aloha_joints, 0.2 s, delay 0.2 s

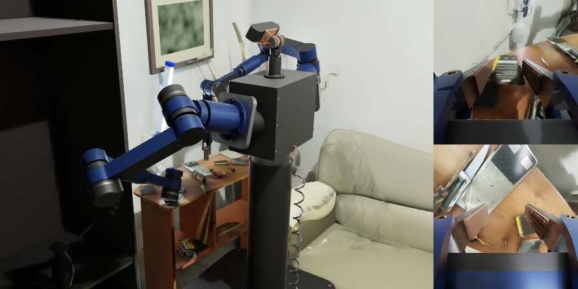R joints -4 52 -100 -89 -71 -133, 402 -217 57, 0 0 -100, 47 -88 0, 58. L joints 51 55 -107 39 51 -111, 427 95 46, 73 -51 -45, -56 -83 2, 48. Camera -809 1382 844, 55 -76 -34, -81 -59 0
[0.890, 0.962, -1.871, 0.689, 0.895, -1.929, 0.64, -0.075, 0.901, -1.746, -1.561, -1.238, -2.313, 0.78]

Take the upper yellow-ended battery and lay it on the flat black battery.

[0.919, 0.837, -1.830, 0.846, 0.756, -2.086, 0.06, -0.148, 0.719, -1.888, -1.613, -1.205, -2.676, 0.77]
